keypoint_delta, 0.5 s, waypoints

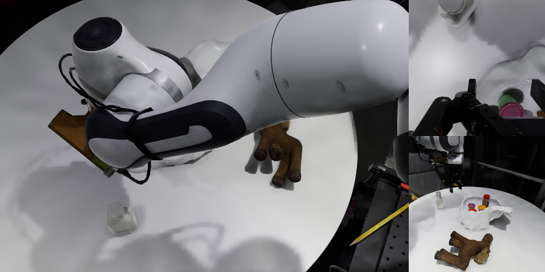R -163 782 414, -5 100 -1, -78 -3 63, 65. Camera 929, 0 87 50, 100 0 0

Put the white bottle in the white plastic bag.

R480453383507497505515503500
